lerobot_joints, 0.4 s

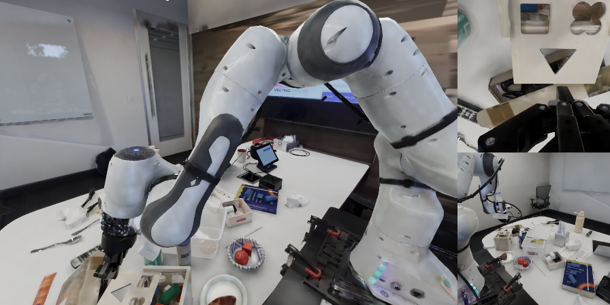R joints 35 42 8 -107 -17 165 14, 507 490 198, 21 20 -96, -66 75 1, 0. Camera 78 553 654, 62 -71 -34, -75 -67 3
{"j1.pos": 34.9, "j2.pos": 42.2, "j3.pos": 8.1, "j4.pos": -106.7, "j5.pos": -17.2, "j6.pos": 164.9, "j7.pos": 13.6, "grip.pos": 0}

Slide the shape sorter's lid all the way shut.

{"j1.pos": 37.9, "j2.pos": 52.8, "j3.pos": 5.0, "j4.pos": -94.8, "j5.pos": -18.2, "j6.pos": 169.8, "j7.pos": 15.0, "grip.pos": 0}
